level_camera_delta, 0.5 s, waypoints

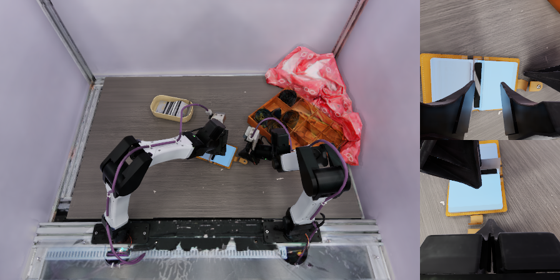R 112 947 467, -84 41 37, 41 3 91, 0. L 23 931 486, 37 76 54, 92 -22 -32, 43. Camera 966, -1 87 49, 100 2 0

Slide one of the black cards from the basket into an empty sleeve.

R499495502503499501500 L500500500500500500501
